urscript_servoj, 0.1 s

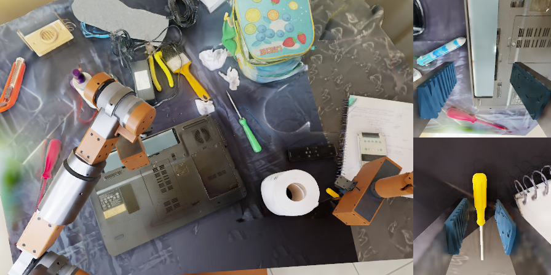R joints 131 -54 -125 -93 51 108 -17, 385 -373 25, 0 0 -100, 74 -67 0, 28. L joints -126 -104 123 -81 -10 118 31, 527 161 121, 0 0 -100, -94 -34 0, 58. Camera 336 48 800, 28 -8 -96, -5 -100 7
servoj([2.2857, -0.9470, -2.1857, -1.6149, 0.8852, 1.8858, -0.2944]) # right
rq_move(173) # right
servoj([-2.2002, -1.8186, 2.1397, -1.4112, -0.1661, 2.0558, 0.5475]) # left
rq_move(87) # left

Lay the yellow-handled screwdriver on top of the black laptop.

servoj([2.2798, -0.9458, -2.1870, -1.6130, 0.8843, 1.8770, -0.2987]) # right
rq_move(174) # right
rq_move(86) # left
